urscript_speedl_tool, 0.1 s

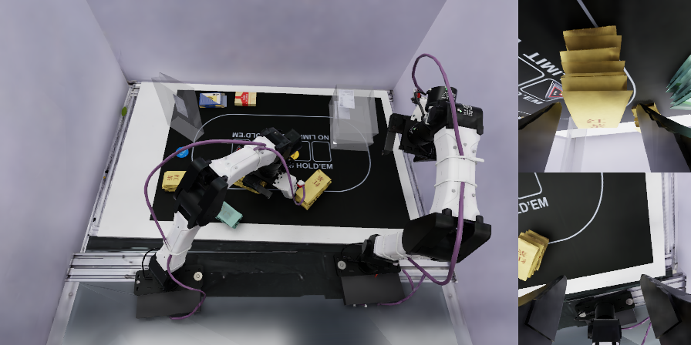R 421 681 438, 9 91 40, 97 1 -23, 86. L 1 846 453, -15 98 10, -48 2 -88, 86. Camera 933, 2 88 48, 100 -2 0

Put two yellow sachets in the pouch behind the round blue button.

speedl(in_tool([0.000, 0.000, 0.000, 0.00, 0.00, 0.00]), a=5) # right
rq_move(0) # right
speedl(in_tool([0.002, 0.021, 0.031, -0.05, -0.01, 0.03]), a=5) # left
rq_move(0) # left
